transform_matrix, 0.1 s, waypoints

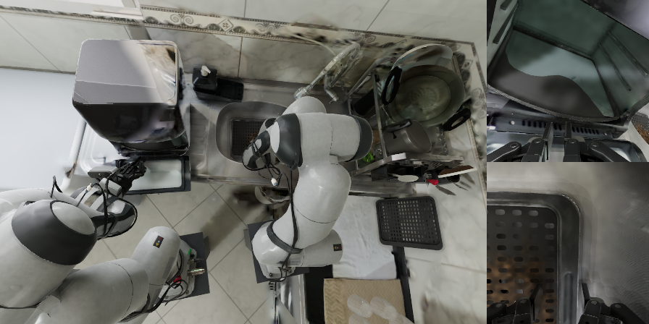R 402 -244 -98, -6 1 -100, -99 15 6, 49. L 402 287 100, 77 -45 -45, -23 -86 45, 18. Camera 97 -13 1014, 25 -12 -96, -16 -98 8
right matrix: -0.151 -0.987 -0.061 0.402 -0.988 0.151 0.009 -0.244 0.000 0.061 -0.998 -0.098; gripper: 0.049
left matrix: 0.595 -0.234 0.769 0.402 0.243 -0.860 -0.449 0.287 0.766 0.454 -0.455 0.100; gripper: 0.018

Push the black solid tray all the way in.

right matrix: -0.151 -0.987 -0.054 0.402 -0.989 0.151 0.005 -0.244 0.003 0.054 -0.999 -0.098; gripper: 0.048
left matrix: 0.566 -0.291 0.771 0.419 0.158 -0.880 -0.448 0.264 0.809 0.375 -0.452 0.084; gripper: 0.000
